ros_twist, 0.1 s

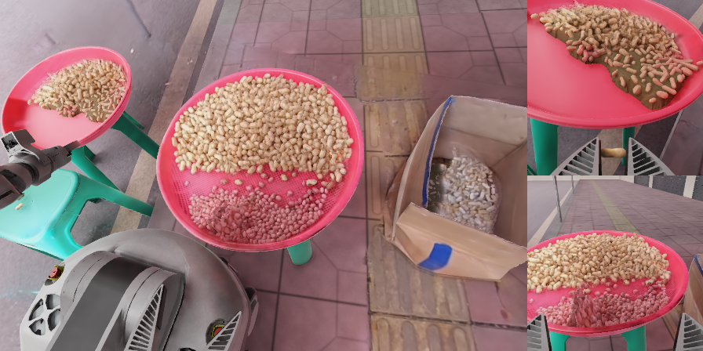R 352 -261 615, 92 -1 -38, 0 -100 1, 119. L 653 412 411, 65 43 -62, 62 -77 12, 24. Camera 385 -423 1054, 41 25 -88, 28 -95 -14

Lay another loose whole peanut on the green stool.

right_twist: {linear: {x: 0.000, y: 0.000, z: 0.000}, angular: {x: 0.00, y: 0.00, z: 0.00}}
right_gripper: {position: 0.119}
left_twist: {linear: {x: -0.135, y: 0.067, z: -0.065}, angular: {x: -0.01, y: 0.13, z: 0.23}}
left_gripper: {position: 0.021}
